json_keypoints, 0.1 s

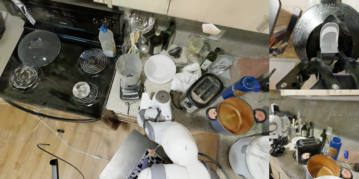R 364 234 53, 0 0 -100, 91 42 0, 39. Camera 107 213 1213, 24 18 -95, 58 -81 0
{"arm": {"points": [364.3, 233.9, 172.9, 337.9, 221.4, 52.9, 391.1, 246.2, 52.9]}}

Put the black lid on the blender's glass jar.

{"arm": {"points": [363.6, 233.4, 199.3, 354.4, 229.0, 79.3, 372.8, 237.5, 79.2]}}
